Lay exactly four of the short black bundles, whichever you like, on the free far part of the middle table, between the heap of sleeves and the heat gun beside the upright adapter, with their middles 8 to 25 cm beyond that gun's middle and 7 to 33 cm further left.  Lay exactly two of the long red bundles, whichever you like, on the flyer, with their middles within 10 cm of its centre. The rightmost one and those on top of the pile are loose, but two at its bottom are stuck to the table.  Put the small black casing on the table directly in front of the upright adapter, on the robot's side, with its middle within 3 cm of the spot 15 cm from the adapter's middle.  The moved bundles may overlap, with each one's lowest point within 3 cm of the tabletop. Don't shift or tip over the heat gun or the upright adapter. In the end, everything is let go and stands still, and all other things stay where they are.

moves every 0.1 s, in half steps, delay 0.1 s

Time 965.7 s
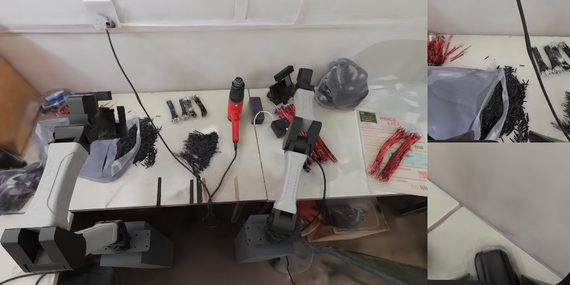C560 R579717442458560568578487561070 L416667357496570571600499506074

R502490504
R502490504
R502492504
R500492504
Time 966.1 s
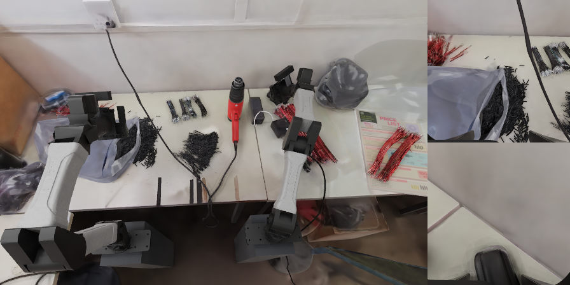C560 R580717443458560568578487561070 L416667357496570571600499506074

R500496502
hold
hold
hold
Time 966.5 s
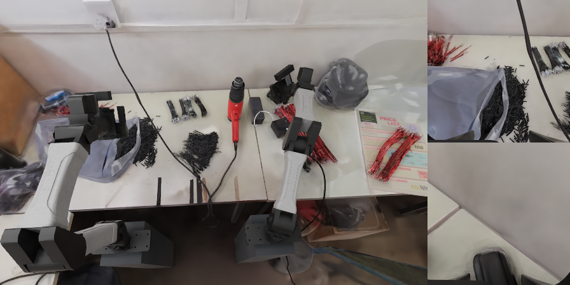C560 R580716443458560568578486560070 L416667357496570571600499506074

R500500500500500500460
R500502500500500500460
R500502500500500500460
R500502498500500500460
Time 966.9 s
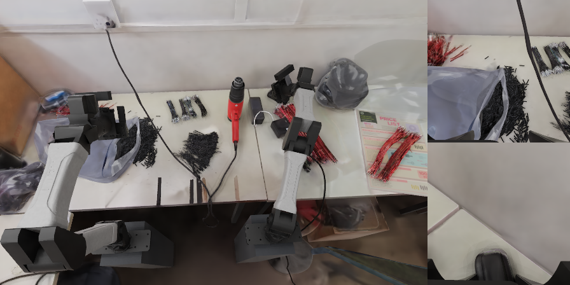C560 R580716443458560568578486561050 L416667357496570571600499506074

R500502498500500500460
R500502498500500500460
R502480500504500504490
R502456502508498507490
